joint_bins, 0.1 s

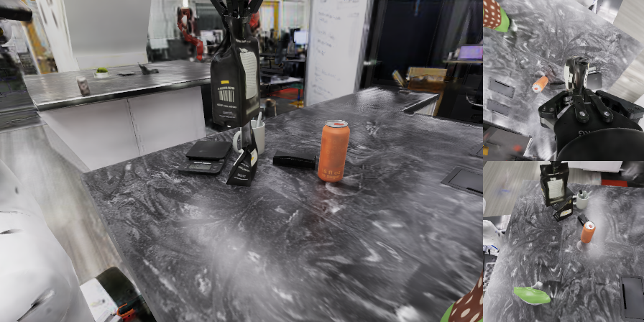R joints -4 -10 8 -88 0 79 -15, 475 42 371, 0 -2 -100, -30 95 -2, 11. Camera 21 -360 377, 66 60 -45, 66 -75 -3

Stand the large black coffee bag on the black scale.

131 131 131 131 128 128 134 0
